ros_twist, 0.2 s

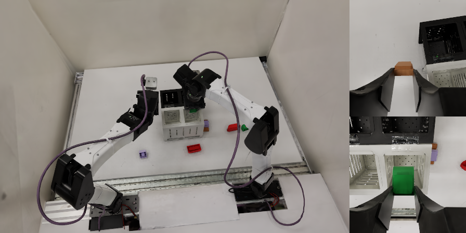R 334 -63 191, 41 0 -91, 0 -100 1, 31. L 367 122 210, 89 -6 -46, -11 -99 -7, 31. Camera -184 49 966, 53 -3 -85, -10 -100 -2

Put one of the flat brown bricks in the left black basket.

right_twist: {linear: {x: -0.004, y: -0.001, z: -0.047}, angular: {x: -0.01, y: 0.18, z: -0.01}}
right_gripper: {position: 0.021}
left_twist: {linear: {x: 0.000, y: 0.000, z: 0.000}, angular: {x: 0.00, y: 0.00, z: 0.00}}
left_gripper: {position: 0.020}
